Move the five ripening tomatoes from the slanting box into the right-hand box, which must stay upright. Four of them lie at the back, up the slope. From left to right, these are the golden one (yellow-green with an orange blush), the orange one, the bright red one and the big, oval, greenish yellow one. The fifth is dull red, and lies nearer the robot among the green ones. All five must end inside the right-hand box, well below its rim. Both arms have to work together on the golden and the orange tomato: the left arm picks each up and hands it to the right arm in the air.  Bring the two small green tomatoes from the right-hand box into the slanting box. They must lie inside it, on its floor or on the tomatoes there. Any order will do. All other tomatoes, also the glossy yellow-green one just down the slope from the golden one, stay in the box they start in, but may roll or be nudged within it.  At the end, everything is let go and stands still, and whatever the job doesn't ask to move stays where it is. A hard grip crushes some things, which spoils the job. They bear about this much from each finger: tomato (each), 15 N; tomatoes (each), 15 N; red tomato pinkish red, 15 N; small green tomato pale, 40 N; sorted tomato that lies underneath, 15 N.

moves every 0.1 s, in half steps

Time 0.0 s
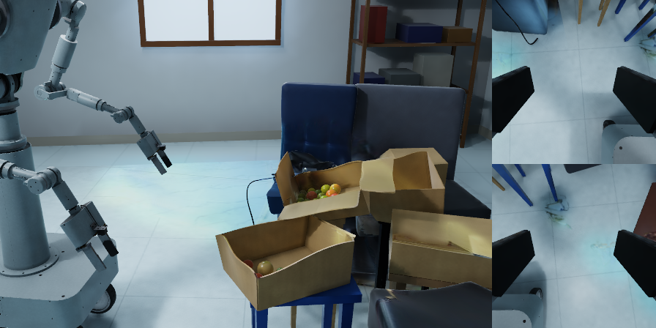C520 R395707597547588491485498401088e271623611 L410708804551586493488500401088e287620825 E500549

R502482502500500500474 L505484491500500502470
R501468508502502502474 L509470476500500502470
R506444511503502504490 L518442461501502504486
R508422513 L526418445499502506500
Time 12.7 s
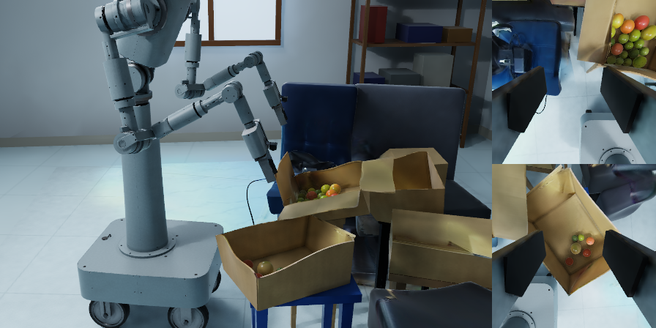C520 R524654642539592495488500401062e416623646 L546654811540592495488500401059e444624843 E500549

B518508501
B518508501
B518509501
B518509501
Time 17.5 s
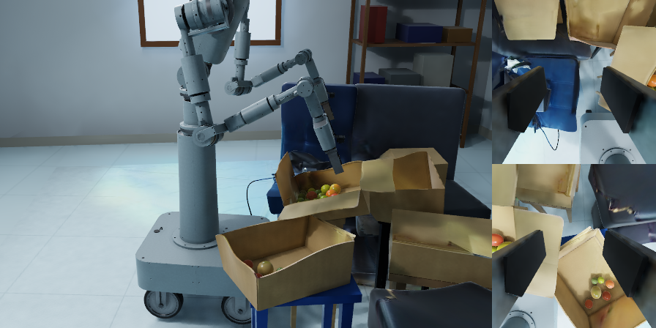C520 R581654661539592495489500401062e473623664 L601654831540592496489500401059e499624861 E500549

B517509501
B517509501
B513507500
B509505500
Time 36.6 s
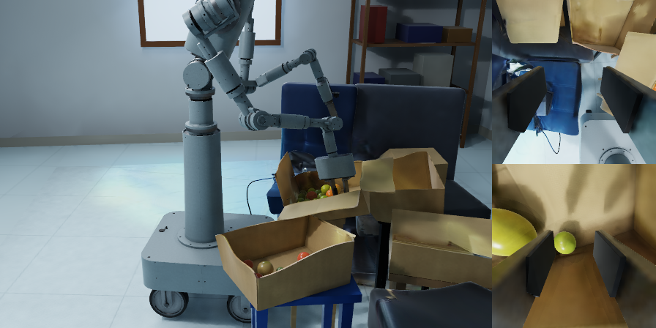C520 R598707718525595482581470449042e503618690 L607654833540592496489500401059e504624863 E476571

R456440529498446501500
R437466539497430504500
R432484538497428504500
R438496532497432504500
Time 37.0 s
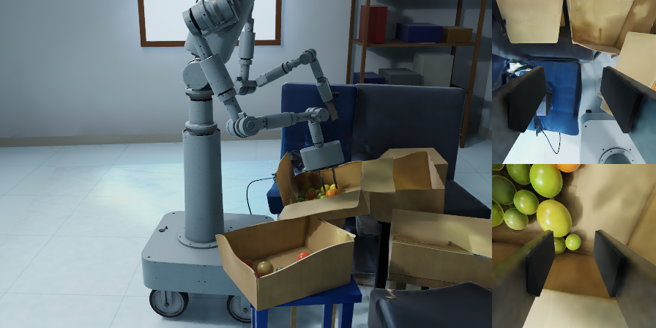C520 R585700727528596495596472496042e493622680 L607654833540592496489500401059e504624863 E476571

R456516524497446504500
R478530514497460502500
R493532504497480502500
R503528501
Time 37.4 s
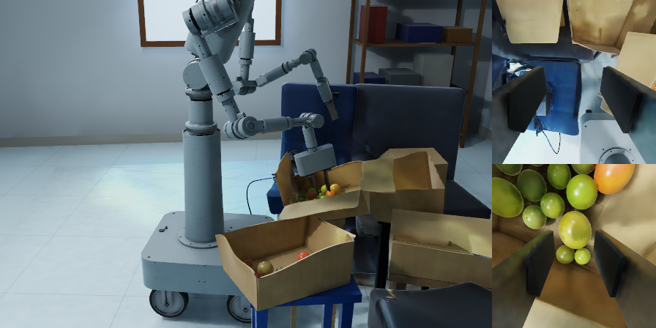C520 R580706730527596499595474520042e491623675 L607654833540592496489500401059e504624863 E476571

R504514500
hold
hold
hold
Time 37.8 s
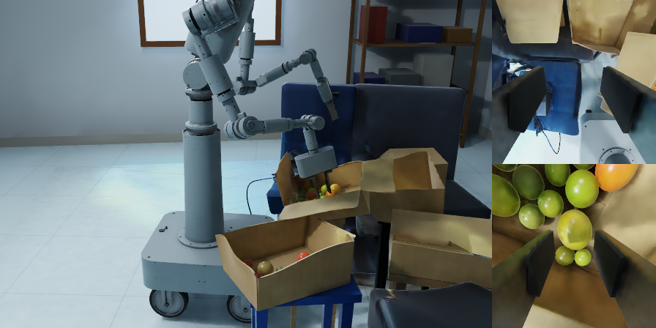C520 R581707729526596499595474520042e492623676 L607654833540592496489500401059e504624863 E476571

R504514500502500499524
R509528500502500499524
R511542499500502500508
R514550501
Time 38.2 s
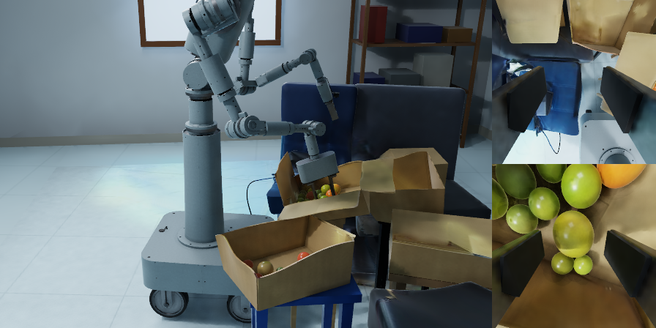C520 R583713729527596500595473519066e493622677 L607654833540592496489500401059e504624863 E476571

R512544500
R509534500
R507526501
R505520502
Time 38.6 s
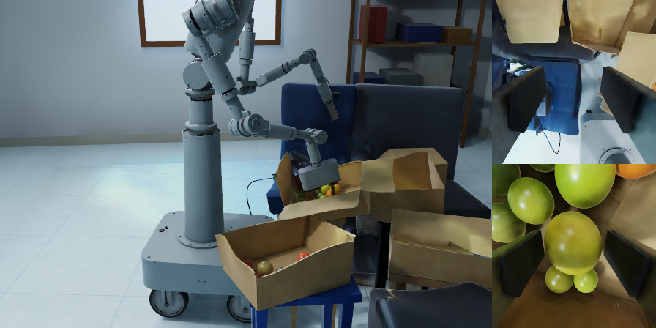C520 R585721729527596500595473518066e495622679 L607654833540592496489500401059e504624863 E476571

R503508501
hold
hold
hold
R497500499500500500495
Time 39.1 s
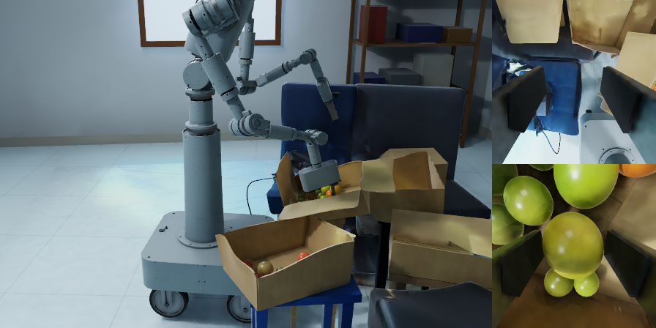C520 R585722729527596500595473518064e496622680 L607654833540592496489500401059e504624863 E476571

R497500499500500500495
R499502498500500500495
R500502500500500500495
R500500500500500500495
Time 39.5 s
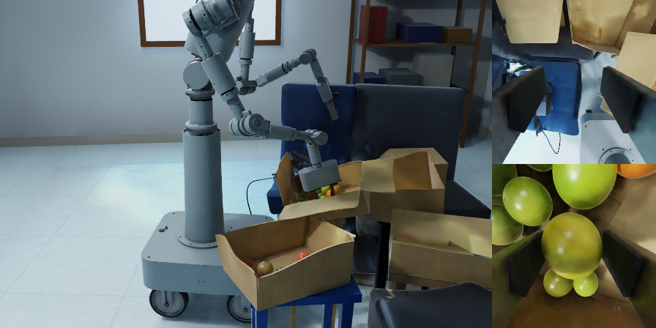C520 R586722729527596500595473518057e496622680 L607654833540592496489500401059e504624863 E476571

R500498500500500500495
R500498500500500500495
hold
hold
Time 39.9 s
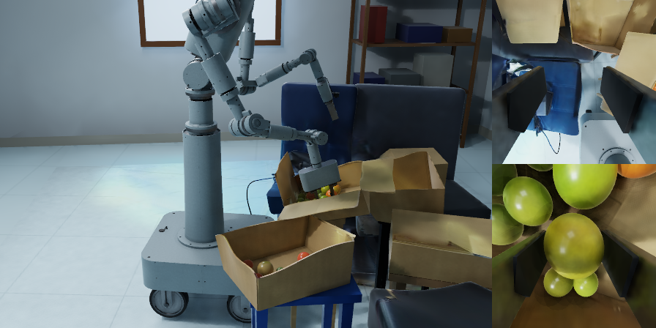C520 R585722729527596500595473518053e496622680 L607654833540592496489500401059e504624863 E476571

hold
R496484500
R491466500
R488450502
R484442500
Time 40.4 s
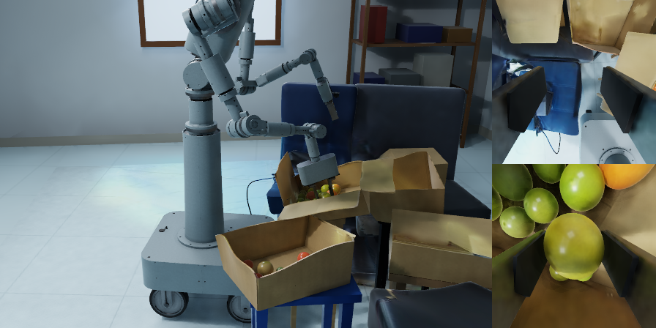C520 R583714730527596500594473519053e493622677 L607654833540592496489500401059e504624863 E476571

R481434499
R481430499
R487446501
R491466500
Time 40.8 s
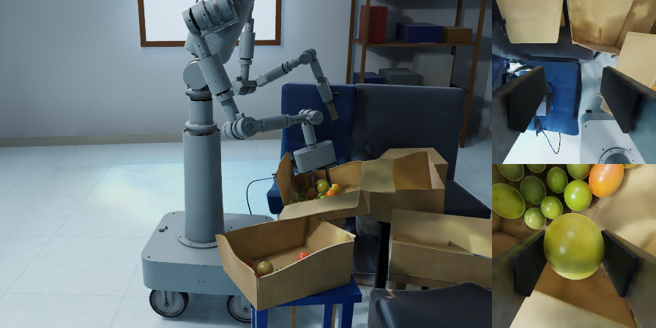C520 R579701730527596500594473519053e490623675 L607654833540592496489500401059e504624863 E476571

R498484501
hold
hold
hold
R499482494500508500500 L496508489503506501500
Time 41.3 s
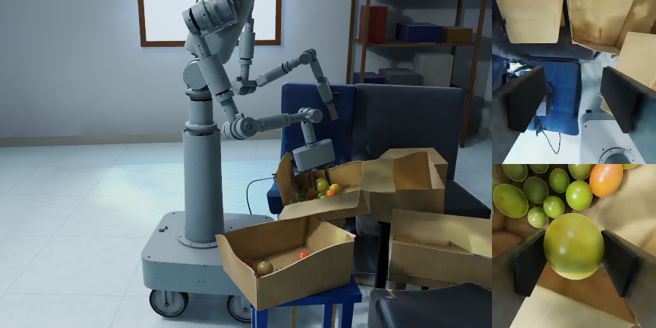C520 R579699730527596500595473518053e489623674 L606654833539592496488501401059e504624864 E476571

R498462488503516501500 L492516477506512499500
R490456453508530498500 L489524463510518497500
R483456416510542497500 L483530452512522498500e501502518
R476470390512550500500 L479536441515526498500e503502519
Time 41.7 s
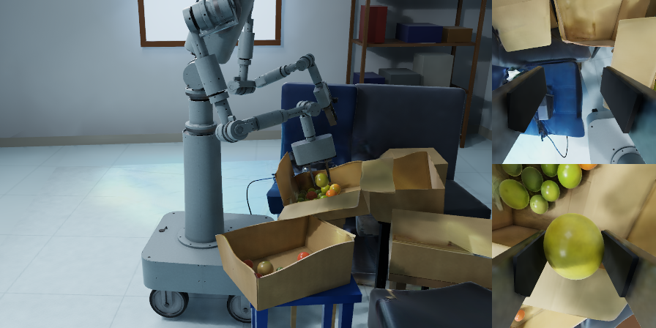C520 R577690718528596499596472491053e483624669 L604659824541591497475509404059e503624865 E476571

R473484376513558499500 L478540435516530496500
R474494373512554498500 L475544429518532495500
R471502372511548499500 L475546425519534497500
R469502369510546501500 L474548423519536497500
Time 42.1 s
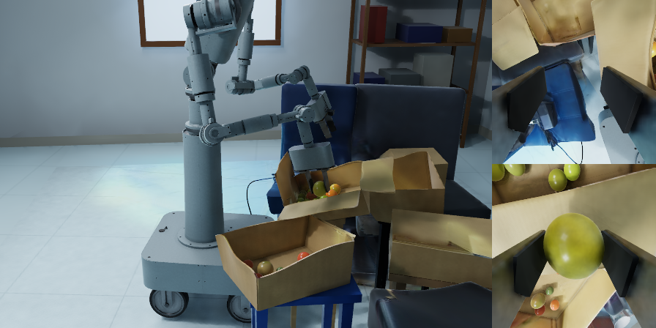C520 R571689691527596497584474452053e469623660 L598669808543590499453522415059e504624866 E476571

R469502369510548501500 L475546422519536494500
R473508371511550499500 L475546425519534494500
R472512374511552499500 L475546425519534497500
R476536381513558499500 L476544424520536496500
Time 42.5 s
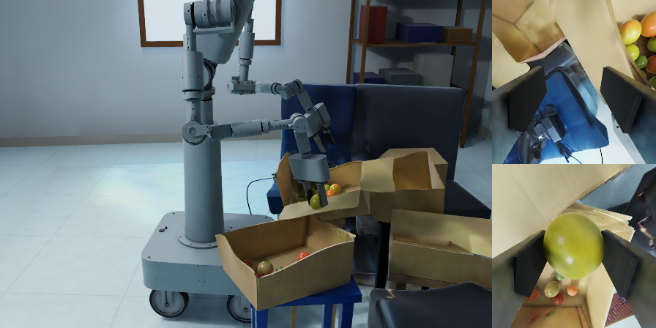C520 R566690667527596495563479425053e460621653 L593679794546589500435534432059e506624863 E476571

R482556389515562499500 L478544423519536494500
R490588416514560501500 L475548422522538495500
R501612447513554502500 L476546427524540494500e494496448
R509620479512550500500 L481540433518536495500e482496446
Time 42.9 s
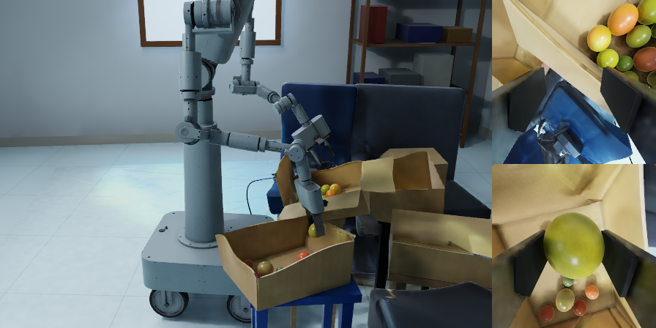C520 R564709648524597493523488403053e458621657 L590688777551586501421547460059e510623854 E476571

R513622495512546500500 L480536435514530497500
R514608501509536500500 L490536453512522498500
R514590501507528501500 L497536465510516497500e493494463
R512570500505514502500 L504530475505510497500e485494465
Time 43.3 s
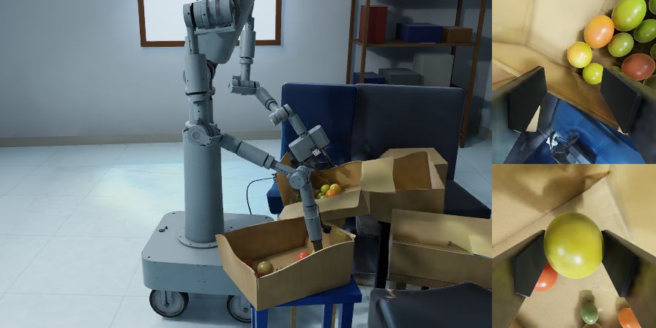C520 R567734646523597493493494400053e469623665 L587697766553585499417552480059e509622846 E476571

R511552499 L506530483503506501500
R508536498 L509522491
R510526497 L511516499
R504514500 L507508501e492498490
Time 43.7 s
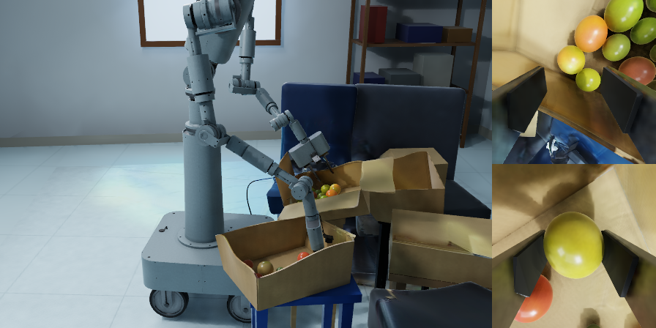C520 R569741645523597493492495400053e475623665 L588702764552585499416552483059e509621843 E476571

Le488500491
hold
hold
hold
hold
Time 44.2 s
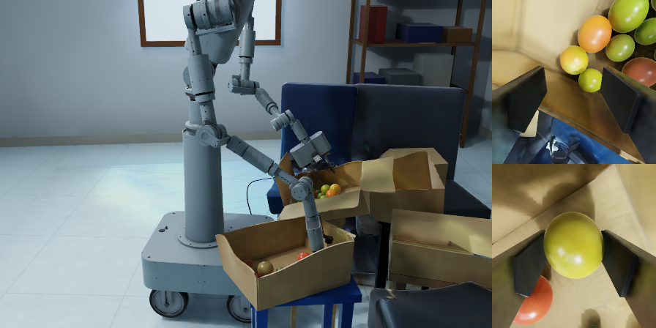C520 R569741645522597493492495400053e475623665 L589702764553585499416552483059e509621842 E476571

R500498500500500500509 L507512496
R500500500500500500509 L515522494501500497500
R496480502 L516528496
R490460503 L518526495
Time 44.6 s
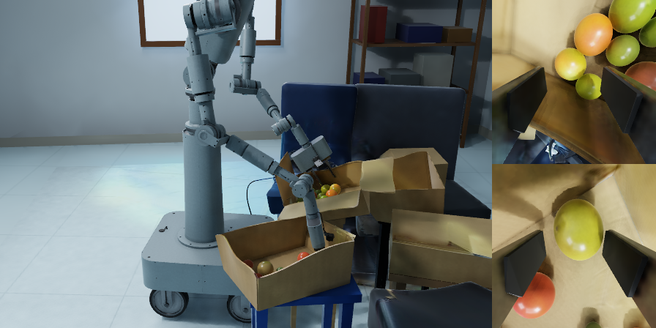C520 R570738646523597493493495400062e473623665 L591707763553585499416552484059e511620840 E476571

R484434504504500498500 L518526495499498498500
R481412506508500498500 L519526494
R487394521514498497500 L516522496
R489388538519498497500 L513516499
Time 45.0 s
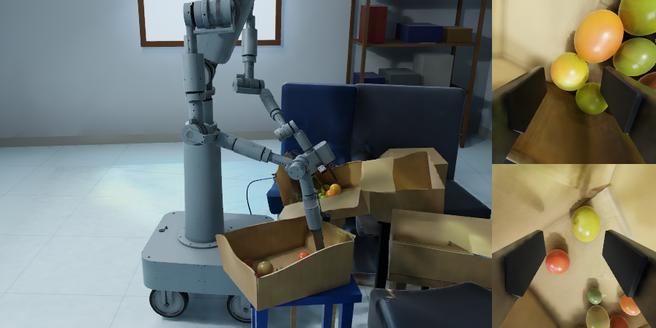C520 R566718651524597502493504400062e463623664 L594712762554584499417553483059e514618837 E476571

R499396560524498494500 L512514500
R505406579530498492500 L509514500
R506412590531498494500 L510514501
R511414594528498493500 L512514500
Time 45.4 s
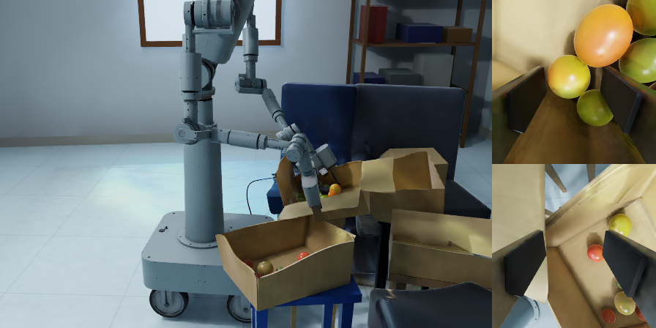C520 R567697668528593523496525403062e459622665 L596716762554584499417553483059e517617835 E476571

R512418596527498494500 L510512501
R512420596525500495500 L509510500
R513418598525500495500 L509510500
R512416601527498494500 L509512500
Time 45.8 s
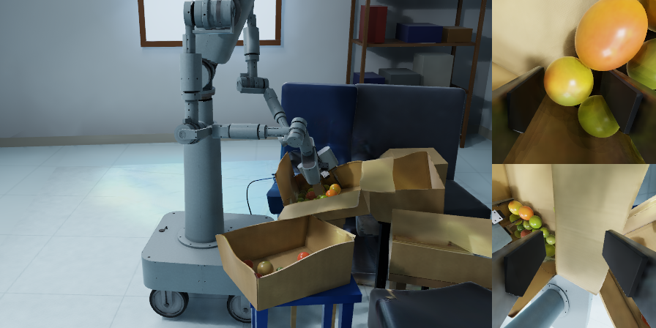C520 R569680690531586542498544410062e459623672 L598718762554584499417553483059e519616834 E476571

R512418596528498493500 L504506500
R512420596528498493500
R513426593528498493500
R513428593529498495500
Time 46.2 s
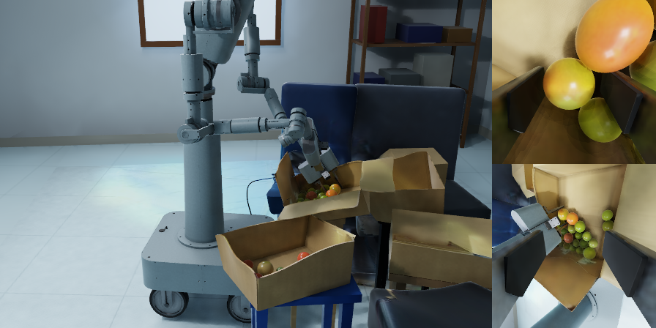C520 R571665708533575558501561421062e461623679 L598719762554584499417553483059e520615833 E476571

R514460575519498497500
R518490557508500498500
R512508539
R508514523
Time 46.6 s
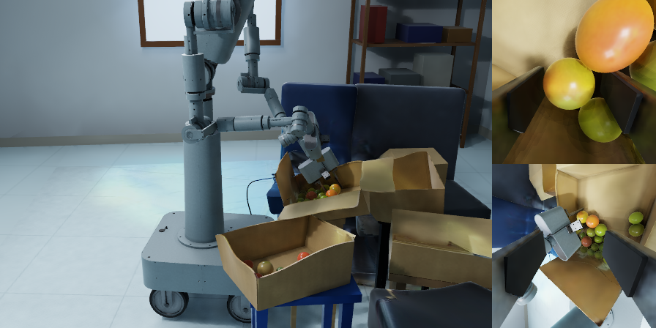C520 R574661722534569565502568427062e463623686 L598719762554584499417553483059e520615833 E476571

R504510511
hold
hold
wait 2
L503498501502500499495
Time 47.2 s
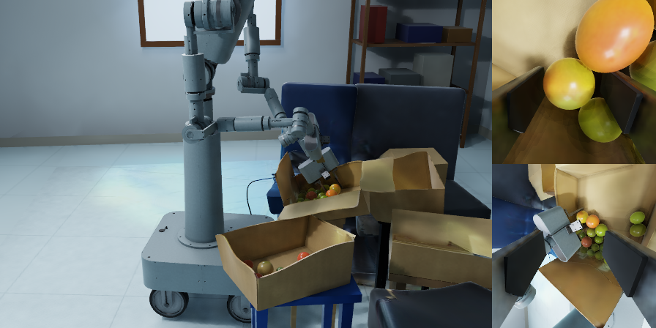C520 R574661722534569565502568427062e463623686 L599719762554584499417553482058e520615833 E476571

L505496502502500499495
L504498500500500500495
L502500499500500500495
L500500500500500500495
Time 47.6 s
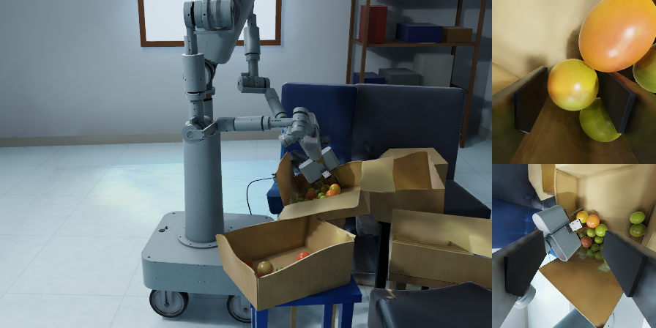C520 R574662722534569565502568427062e463623686 L599718762554584499417553483051e520615833 E476571

L500500500500500500495
L501500502500500500495
L502498499500500500495
L500500500500500500495
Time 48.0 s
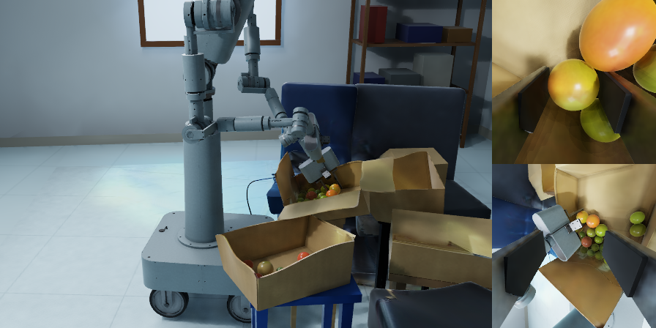C520 R574662722534569565502568427062e463623686 L599718762554584499417553482048e520615833 E476571

hold
L498500501500500500508
L491486500
L482472501
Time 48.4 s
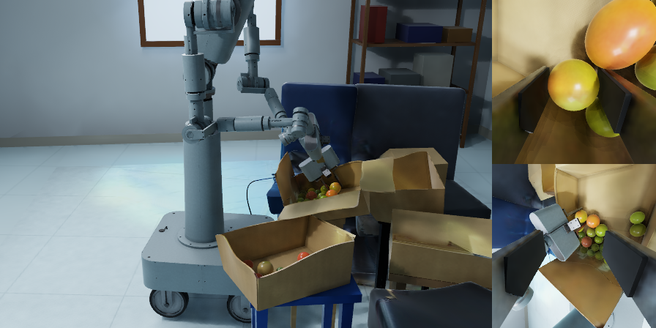C520 R574661722534569565502568427062e463623686 L599715762555584500417554482048e518616834 E476571

L471458498
L465450499
L459442500
L457440501
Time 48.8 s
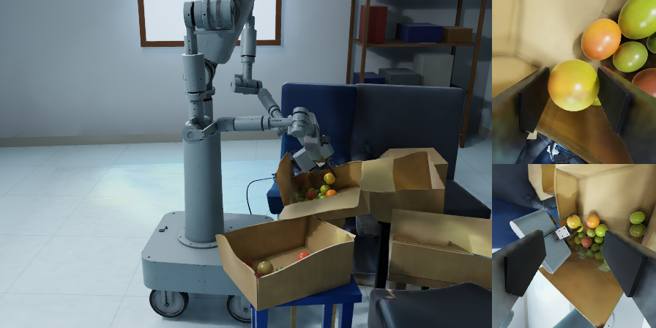C520 R574661722534569565502568427062e463623686 L592704762555584500417554482048e511619839 E476571

L468458500
L480472497
L488488500
L497498499e487500498
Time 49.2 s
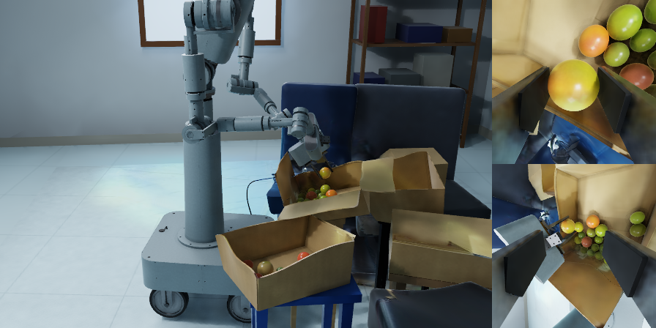C520 R574661722534569565502568427062e463623686 L588699762554584500417554482048e507621840 E476571

hold
hold
hold
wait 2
L497490486492508502500
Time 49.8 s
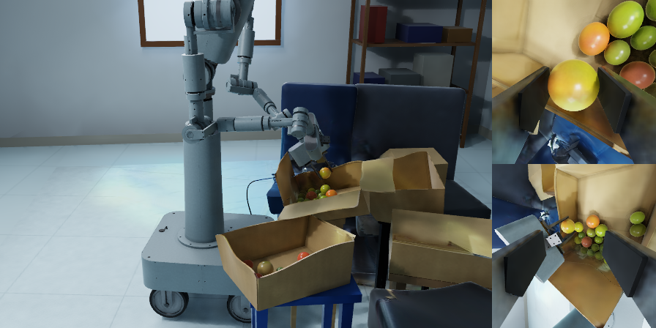C520 R574661722534569565502568427062e463623686 L588699762554584498417553483048e506621841 E476571

L493480474482516505500
L487464457470530512500
L483450436459540516500
L484440429451544518500
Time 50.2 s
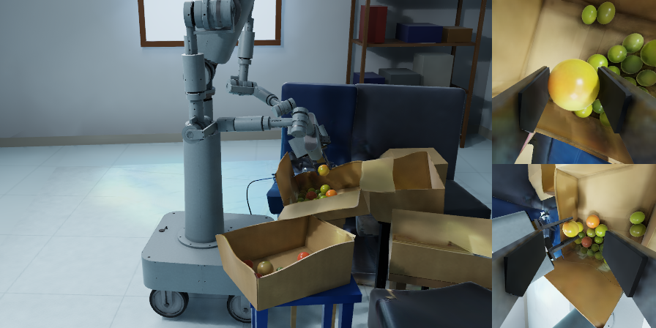C520 R574661722534569564502568427062e463623686 L583690749540584463409540493048e508623853 E476571

L484438426447548520500
L483442432451546518500e571488559
L486444437455542518500e582478541
L494452448464534513500
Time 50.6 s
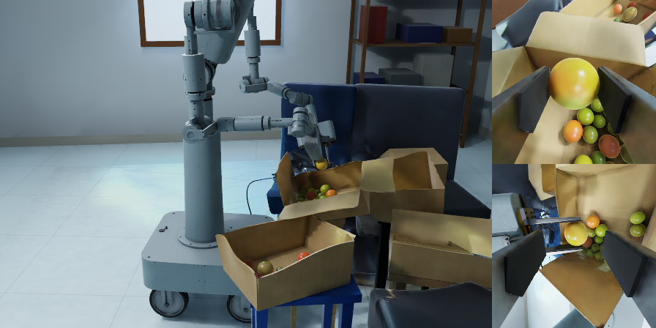C520 R574661723534569565502568427062e463623687 L579677733510566426405529513048e523620865 E476571

L499462462471528509500
L498474471480518509500e537484493
L505482484489510504500e505498479
L500490488494504501500
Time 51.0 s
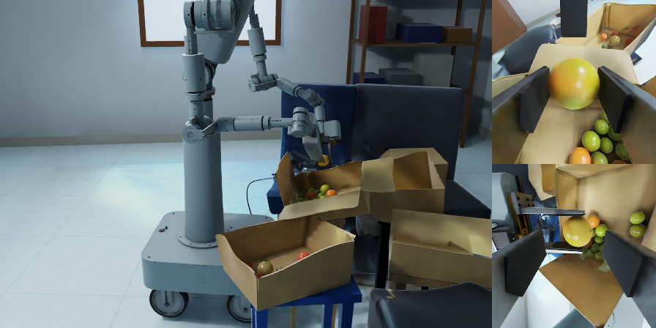C520 R574661723534569565502568427062e463623687 L578672728497556417406527521048e532617865 E476571

L501498497
hold
hold
R508518510500498500494
R513536520500498500494
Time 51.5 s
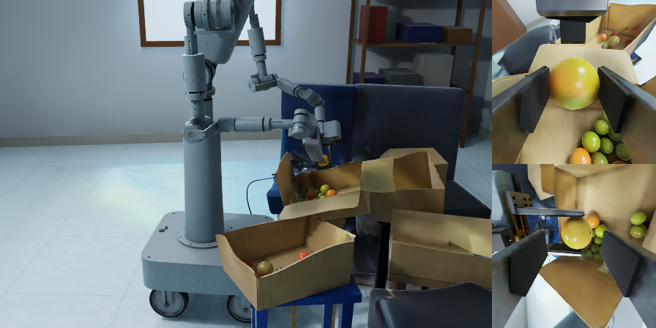C520 R575664724533569565503568427058e464623687 L578672728497555417406527522048e532617865 E476571

R517542532
R520544539
R515532531
R511522524
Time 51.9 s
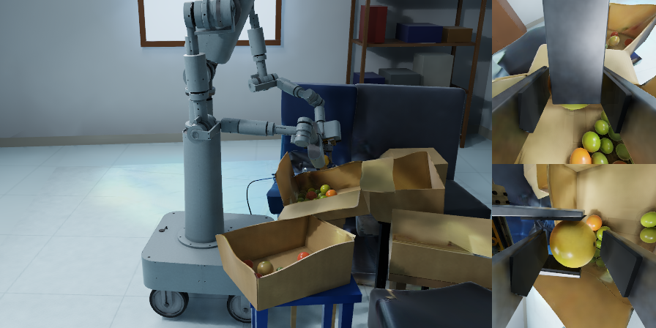C520 R578672730533569565503568427057e466623690 L578672728497555417406527522048e532617865 E476571

R506510511
hold
hold
hold
R500502500500500500495
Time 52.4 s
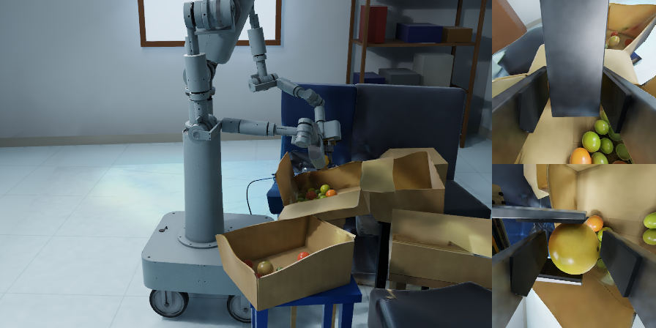C520 R579673731533569565503568427055e466623691 L578672728497555417406527522048e532617865 E476571

R501502502500500500495
R501500502500500500495
R500500500500500500495
R500500500500500500495
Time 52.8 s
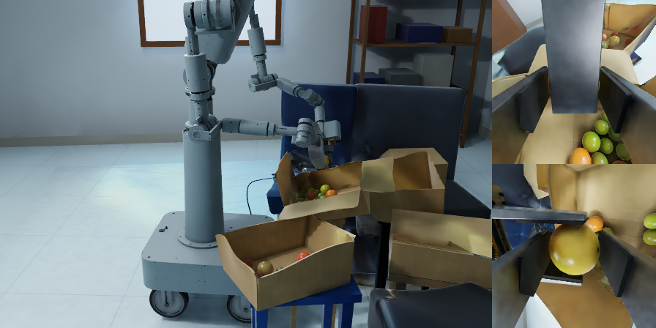C520 R579673731533569565503568427048e467623691 L578672728497555417406527522048e532617865 E476571

R500500500500500500495
R500502500500500500495
R500500500500500500495
R500500500500500500495
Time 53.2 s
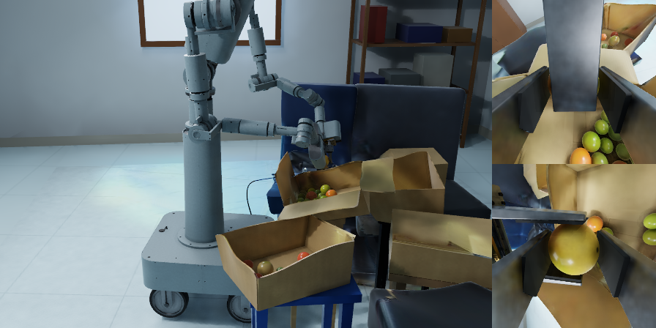C520 R579673731533569565503568427045e467623691 L578672728497556417406527522048e532617865 E476571

R500500500500500500495 L500500500500500500514
R500500500500500500508 L500500500500500500510
hold
hold
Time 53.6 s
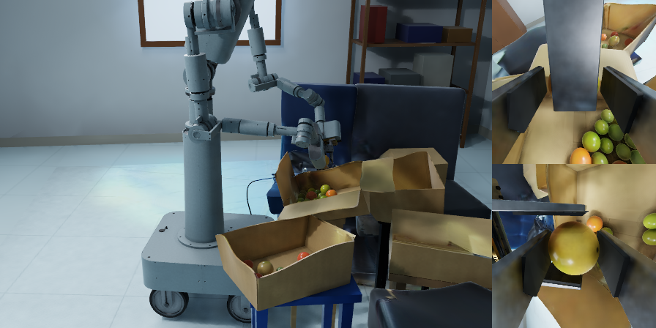C520 R579673731533569565503568427045e467623691 L578672728497556417406527522059e532617866 E476571

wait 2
L499494507
L501490513
R492484486 L501486522
R485468472 L503482530502502499500e481508515
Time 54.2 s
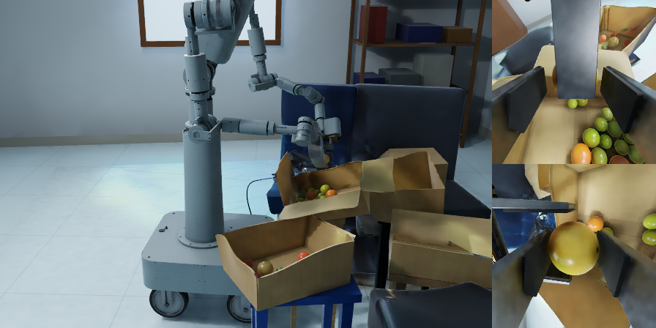C520 R579671730533568565503568427045e466623690 L579670731497556417406527522059e532617868 E476571

R468498442496502505500 L503478542510504492500e483506519
R453530419491504509500 L505472550516506487500
R443554406486506512500 L504490544522510479500
R438566400484506513500 L504518537528512473500
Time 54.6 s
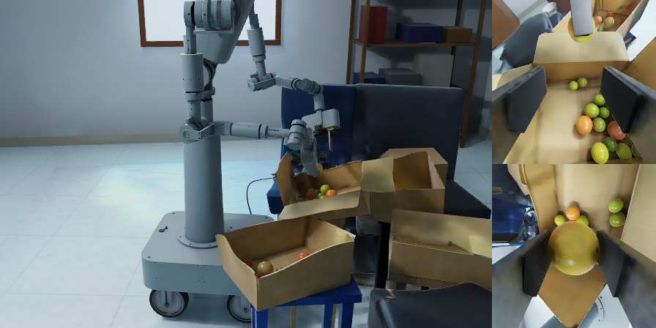C520 R570676715531574560498564423045e460623683 L579667740499565424410533530059e531617873 E476571

R433570395485506515500 L505534529534514470500e490506474
R436568396485506515500 L506542524535514469500e480510456
R437568398484506513500 L505546518534516467500
R438568400484506513500 L504552516538518465500
